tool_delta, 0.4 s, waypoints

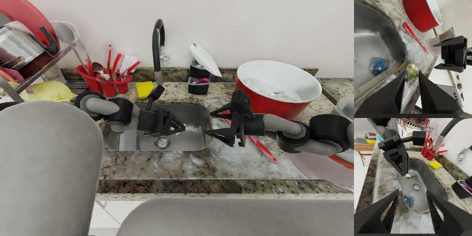R 101 334 311, -85 36 37, 31 -22 92, 61. L 8 364 318, 83 52 22, 56 -70 -45, 28. Base. Camera 476, 0 71 71, 100 0 0

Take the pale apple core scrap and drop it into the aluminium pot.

R495463531493515504501 L497502496501500495495 B500500500
